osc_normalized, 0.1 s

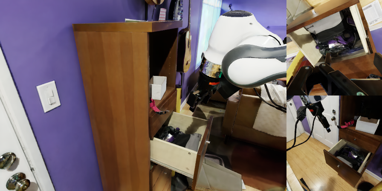R 485 -150 71, 24 -22 -95, 35 93 -13, 75. Camera 334 440 388, 52 -74 -42, -82 -57 -2

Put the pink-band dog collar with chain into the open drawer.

[0.083, 0.029, -0.018, 0.007, -0.029, -0.022, -0.66]
